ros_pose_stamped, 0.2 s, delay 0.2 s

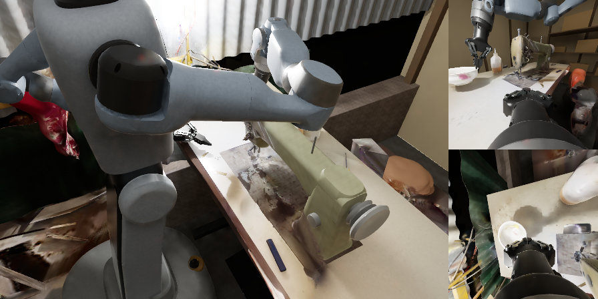R 454 171 72, -4 29 -96, -9 -95 -29, 3. L 251 87 28, 63 -74 -26, -76 -65 0, 0. Camera -67 -675 754, 32 66 -67, 90 -44 0
right_pose: {position: {x: 0.4544, y: 0.1711, z: 0.0724}, orientation: {x: -0.988, y: 0.040, z: 0.026, w: 0.147}}
right_gripper: {position: 0.0029}
left_pose: {position: {x: 0.2509, y: 0.0867, z: 0.0283}, orientation: {x: 0.720, y: -0.332, z: 0.552, w: 0.256}}
left_gripper: {position: 0.0000}

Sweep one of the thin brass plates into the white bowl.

right_pose: {position: {x: 0.3570, y: 0.1569, z: 0.0992}, orientation: {x: -0.987, y: 0.051, z: 0.024, w: 0.150}}
right_gripper: {position: 0.0000}
left_pose: {position: {x: 0.2508, y: 0.0867, z: 0.0283}, orientation: {x: 0.720, y: -0.332, z: 0.553, w: 0.256}}
